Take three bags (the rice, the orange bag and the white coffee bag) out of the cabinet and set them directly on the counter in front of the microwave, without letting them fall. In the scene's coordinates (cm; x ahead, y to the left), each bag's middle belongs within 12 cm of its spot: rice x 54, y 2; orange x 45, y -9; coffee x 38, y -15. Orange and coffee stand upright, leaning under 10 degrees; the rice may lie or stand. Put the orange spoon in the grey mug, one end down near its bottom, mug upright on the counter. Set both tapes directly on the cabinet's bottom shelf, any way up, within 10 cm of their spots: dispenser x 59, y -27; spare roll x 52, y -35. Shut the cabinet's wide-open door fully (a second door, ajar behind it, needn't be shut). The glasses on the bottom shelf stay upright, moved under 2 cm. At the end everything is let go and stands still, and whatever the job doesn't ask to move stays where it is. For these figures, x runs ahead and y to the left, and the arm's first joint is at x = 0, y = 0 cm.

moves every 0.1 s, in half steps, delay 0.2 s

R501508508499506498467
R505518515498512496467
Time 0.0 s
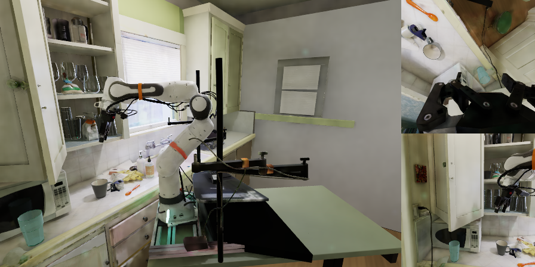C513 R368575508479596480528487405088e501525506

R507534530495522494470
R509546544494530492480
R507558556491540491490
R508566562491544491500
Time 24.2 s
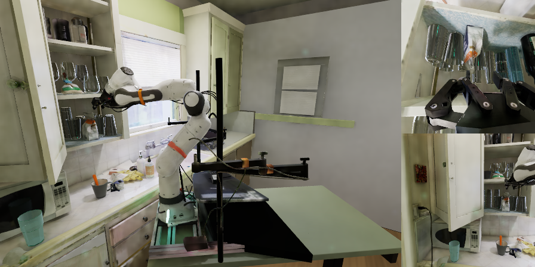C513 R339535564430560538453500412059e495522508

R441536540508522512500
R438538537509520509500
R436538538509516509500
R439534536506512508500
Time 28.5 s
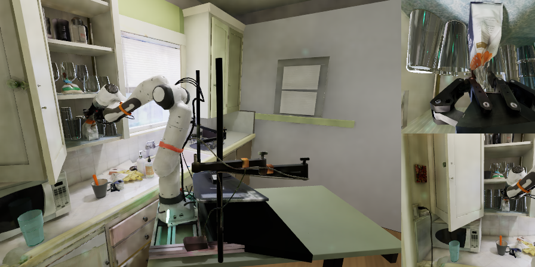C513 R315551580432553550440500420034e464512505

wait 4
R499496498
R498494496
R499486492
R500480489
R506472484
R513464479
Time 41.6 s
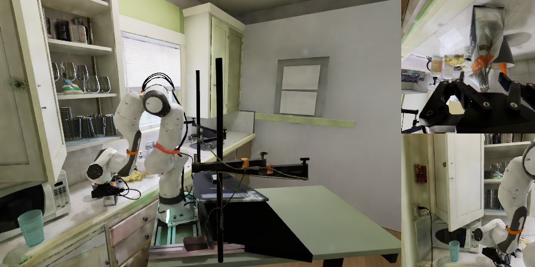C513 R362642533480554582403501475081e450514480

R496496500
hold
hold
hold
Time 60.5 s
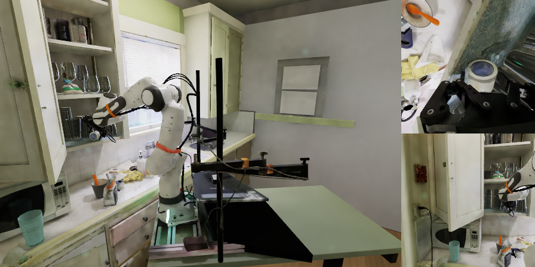C513 R322583577450579535417444507074e454512496

hold
R507490497
R512480492
R522464486
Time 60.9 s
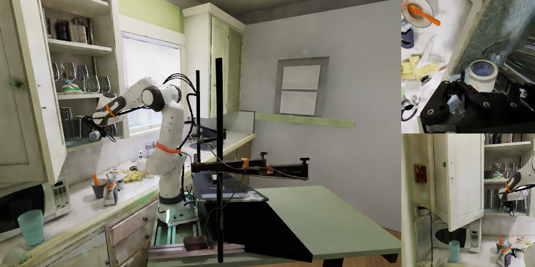C513 R322583577450580534417445508074e454512496

R532446479
R545426469
R555412460502498504500
R566398446504494505500
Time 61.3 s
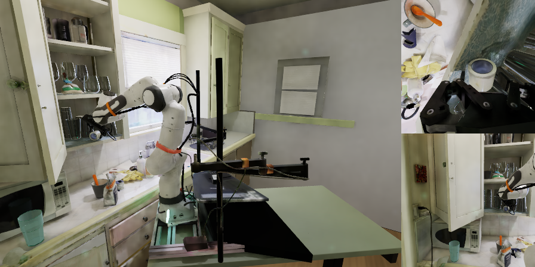C513 R324581576451580534416446508074e456512495

R575392433507490506500
R585386425511488506500
R593388419512486508500
R591384420514482507500
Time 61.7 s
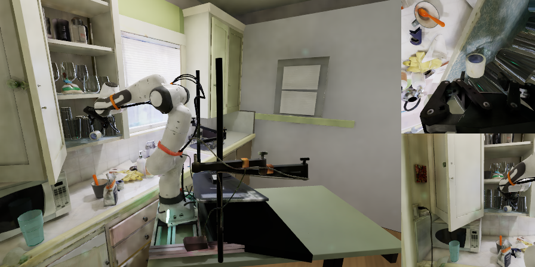C513 R331566570450579535416446504074e466513488

R586382422516480506500
R569374434520478506500
R553370443522476505500
R531360457524474505500
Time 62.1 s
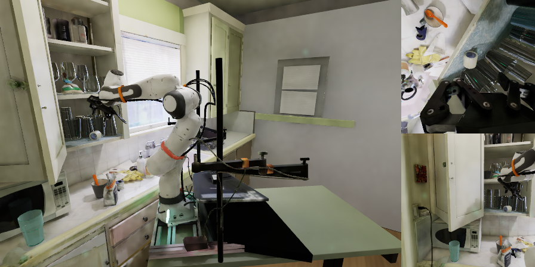C513 R342548559446576536417444492074e481517481

R516354471525472502500
R497350484529472500500
R484348494530472500500
R473348499531470497500
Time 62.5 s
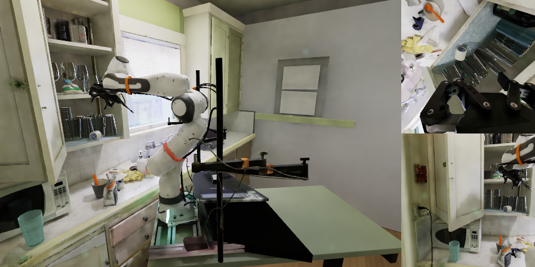C513 R346527551439570537421444474074e489520479

R465348505533470496500
R458348508536468493500
R454350510540468491500
R454360510540468486500
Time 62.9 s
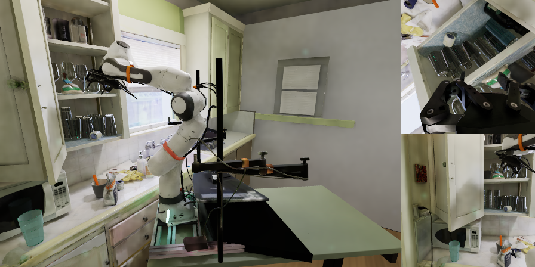C513 R344505548433565537426451453074e486519483

R455368512542470486500
R457384513541474484500
R460396514541476484500
R465410514538478483500
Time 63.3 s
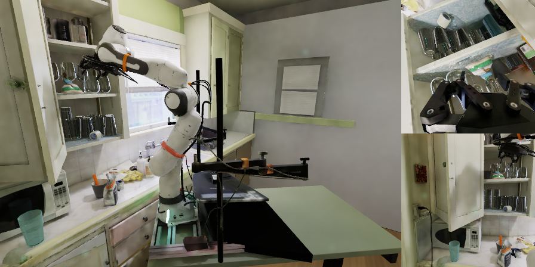C513 R339486548431562538434467433074e478515489

R468418512537480484500
R473426512531484486500
R474432511528486490500
R481442511525490491500
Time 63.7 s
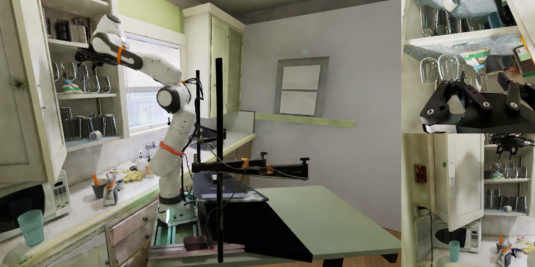C513 R335475548432561540441486421074e468513493

R484450509520492495500
R489462509514496498500
R494472507511500500500
R497478508507502501500
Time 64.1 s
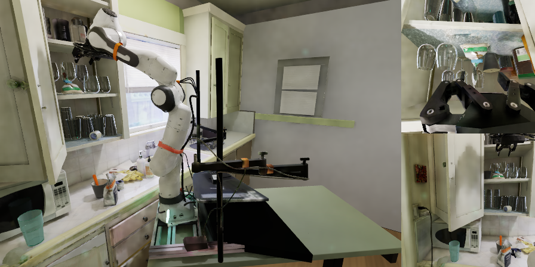C513 R332470548432560542446497416074e462512495

R500482504
R500484504
R502484504
R502488504
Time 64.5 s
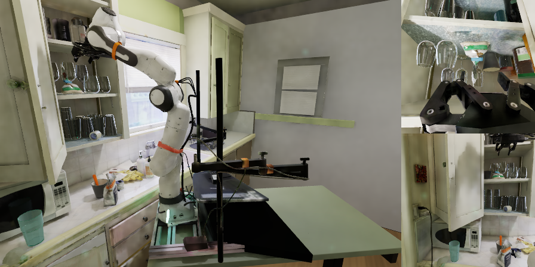C513 R332468549432560543446499416074e460512496

R501492502
R498496501
hold
hold
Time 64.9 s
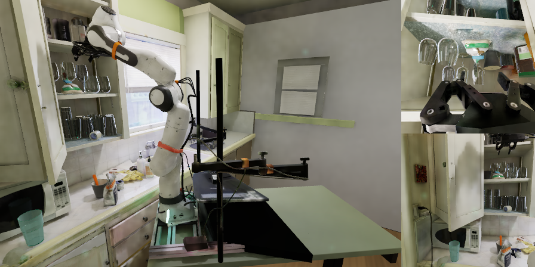C513 R332467549432559544446500416074e460512496

hold
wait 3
R491504504502502504486
R482508508502504505486
R463516515508506512489
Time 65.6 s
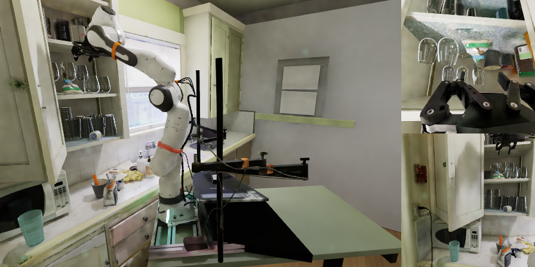C513 R332466549432559544445500416073e459512496

R447526519511508515500
R435536522514508518500
R433544526515510519500
R430548529517512523500
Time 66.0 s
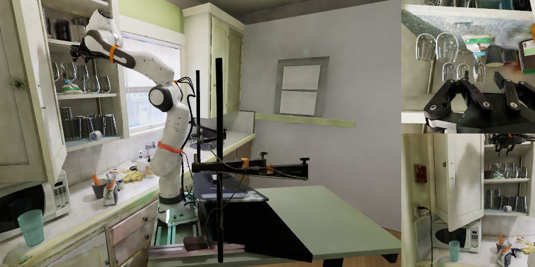C513 R326467552431553549443501418060e459512496

R429550532520514524500
R452540524514510518500
R452540524513510518500
R448536526514510522500
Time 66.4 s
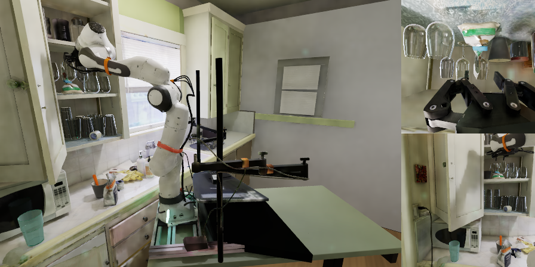C513 R314472556429541557438501422060e458512495

R461528522512508517500
R454534525511506515500
R450532529511506515500
R446530535511506515500
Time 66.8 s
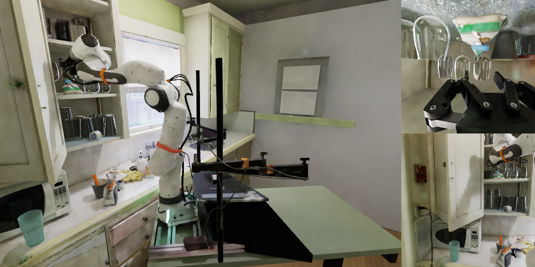C513 R306477559429531563434501425060e454512495

R443530539508504512500
R448526541504502509500
R456514539502500505500
R469502529
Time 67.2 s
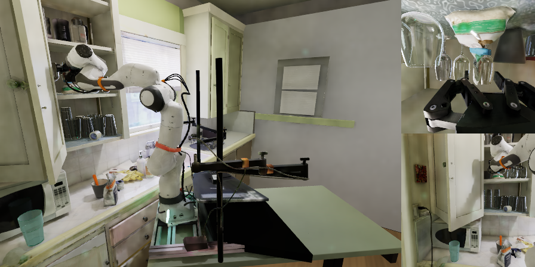C513 R298482564430524567431501427060e449512497

R473498523
R476496520
R478496519
R480498518
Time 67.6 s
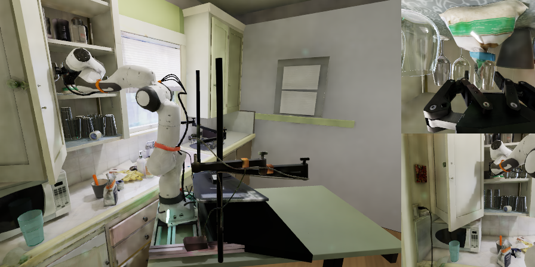C513 R293484569430523568431501428060e444513499

R481498517
R481498517
R486498513
R486498513
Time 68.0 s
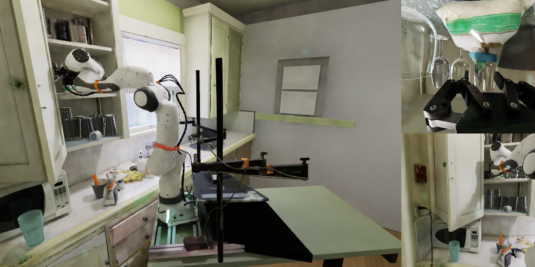C513 R290485571430523568431500428060e441513501

R488498512
R492496510
R493496508
R496494506
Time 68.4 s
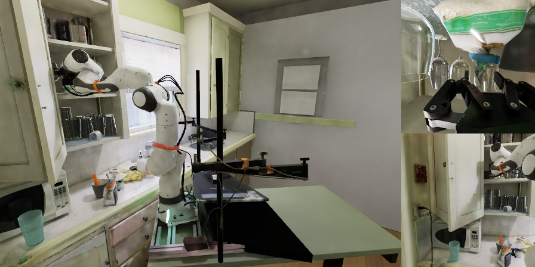C513 R289485572430523568431500428060e440514502

R497494503
R499496503
R499496503
hold
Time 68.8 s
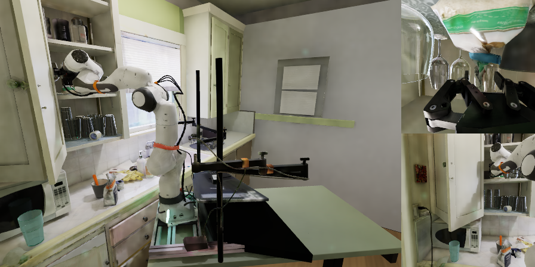C513 R288485573430522568431500428060e439514503

hold
hold
hold
hold
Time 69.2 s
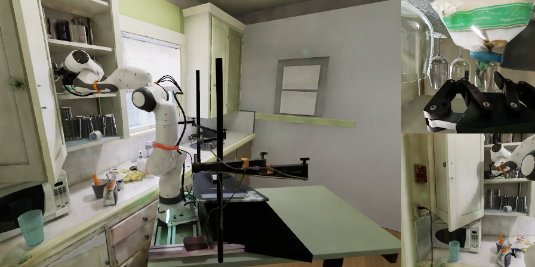C513 R288484573429521567431500428060e439514503

R502502499500500500460
R502502499500500500460
R502502499500500500460
R502502499500500500460
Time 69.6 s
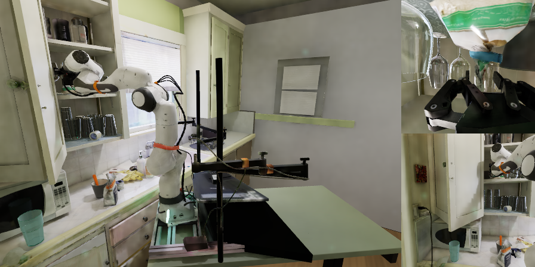C513 R288484573429521567431500427052e439514503

R502502499500500500463
R502502499500500500472
R503502501500500500479
R502502499500500500481
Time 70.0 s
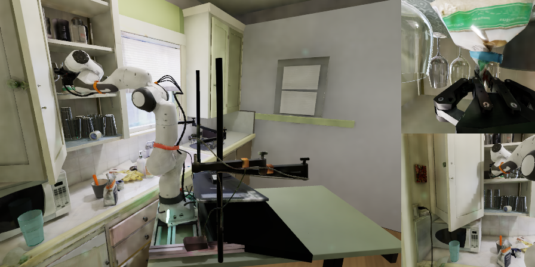C513 R288484573429521567431500427020e439514503

R502502499500500500482
R502502499500500500482
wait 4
R502498499
R503494497
R503488492
R501480488
R503472483
R505464478
R514458472
R522456466
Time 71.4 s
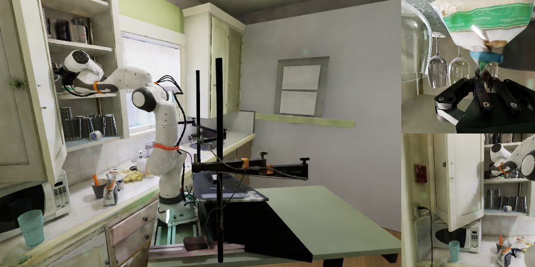C513 R288484572428521567432500427018e439514502

R529460463
R535466460
R539474460
R543480459
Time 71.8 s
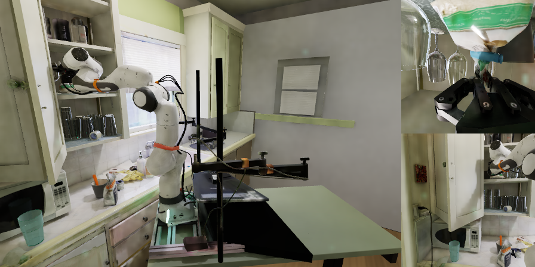C513 R289480568428520567432500427018e441513501

R551484457
R559486456
R576488450
R591490448495502498490
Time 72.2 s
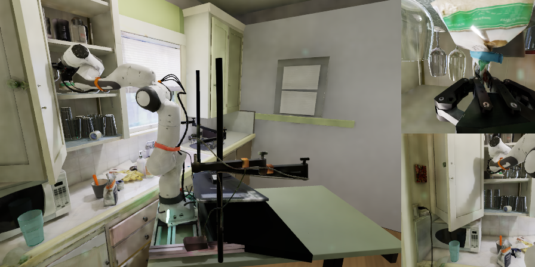C513 R294477563428519567432501427018e445513498

R576494459495502498490
R583496461495500498490
R588498463494500496490
R588496463494500496490
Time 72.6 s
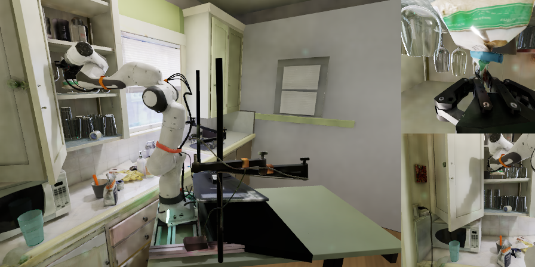C513 R303475556428519567432501426018e454512493

R598494460
R602494459497498497490
R606494457
R584498471
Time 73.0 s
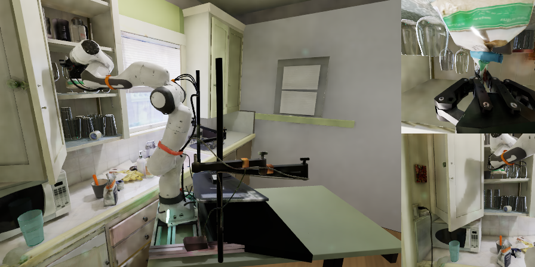C513 R313475550428519566432500426018e464513488

R584498471
R581498470496498495490
R576496470496496495490
R573494472497496497490
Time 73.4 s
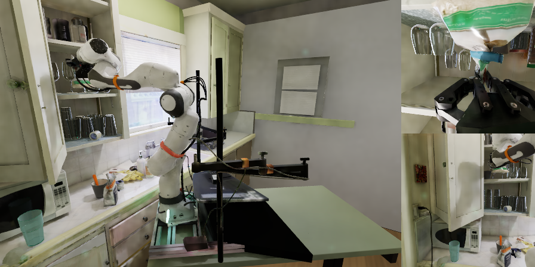C513 R325474545427519566433500426018e475515483

R566494477
R555494482
R546494486496498495490
R539494489496496495490
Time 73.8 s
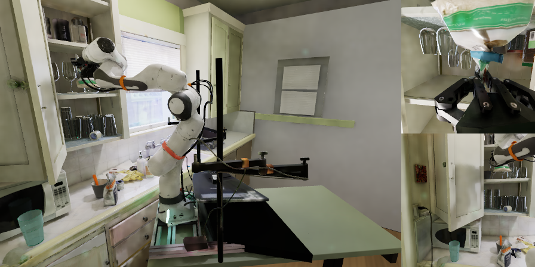C513 R334474540427519566433500426018e483518481

R528494494497496497490
R524492496
R523492496
R524490494
